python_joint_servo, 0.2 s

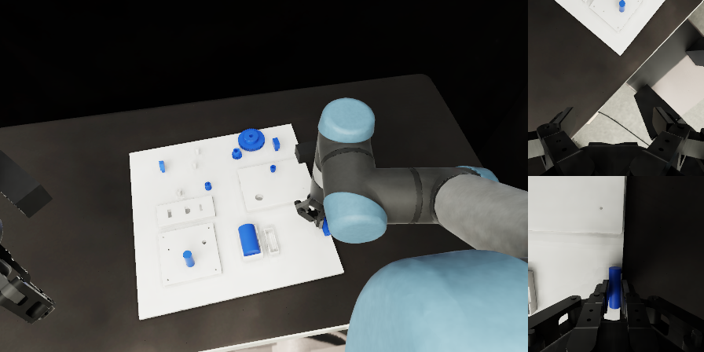R joints -185 -70 116 -136 -90 -15, 527 -163 34, 0 0 -100, 17 -99 0, 14. L joints -205 -117 115 -89 -89 18, 334 248 309, 3 1 -100, -68 -73 -2, 85. Camera 144 -13 756, 57 -4 -82, -9 -100 -1
right.servo_j([-3.230, -1.223, 2.029, -2.375, -1.570, -0.257])
right.gripper.move(0.014)
left.servo_j([-3.577, -2.040, 2.011, -1.559, -1.552, 0.319])
left.gripper.move(0.085)

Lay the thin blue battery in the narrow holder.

right.servo_j([-3.215, -1.287, 1.989, -2.275, -1.569, -0.242])
right.gripper.move(0.000)
